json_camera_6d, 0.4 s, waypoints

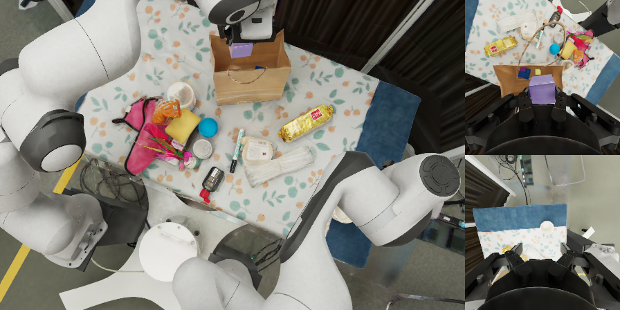R 330 94 950, 1 19 98, -42 89 -17, 85. L 22 -289 996, -12 21 97, -99 6 -13, 48. Camera 1248, -1 -19 -98
{"right": {"position": [0.330, 0.094, 0.950], "rotation": [0.907, 0.412, -0.085, -0.421, 0.891, -0.171], "gripper": 0.085}, "left": {"position": [0.022, -0.289, 0.996], "rotation": [0.088, 0.975, -0.202, -0.989, 0.061, -0.134], "gripper": 0.048}}

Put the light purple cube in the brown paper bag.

{"right": {"position": [0.330, 0.094, 0.951], "rotation": [0.907, 0.412, -0.085, -0.421, 0.891, -0.171], "gripper": 0.085}, "left": {"position": [0.024, -0.266, 1.111], "rotation": [0.088, 0.976, -0.200, -0.989, 0.062, -0.132], "gripper": 0.009}}
